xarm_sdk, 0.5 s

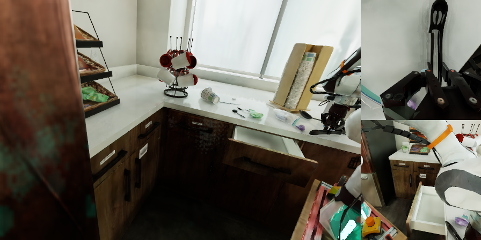R 151 -562 26, 0 -1 -100, -83 56 -1, 21. Camera 152 653 389, 61 -67 -42, -69 -71 12
arm.set_servo_cartesian([151.3, -561.6, 26.5, -179.7, -0.3, -124.1])
arm.set_gripper_position(207)

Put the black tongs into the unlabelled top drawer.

arm.set_servo_cartesian([149.7, -558.6, 95.2, -180.3, 0.0, -124.1])
arm.set_gripper_position(1)
